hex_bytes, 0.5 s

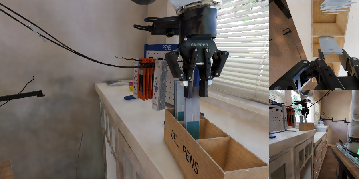R 135 94 311, 2 99 -16, 99 1 15, 33. Camera 272, 0 27 96, 100 0 0

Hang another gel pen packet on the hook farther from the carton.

7B37FA52D800800800C8C
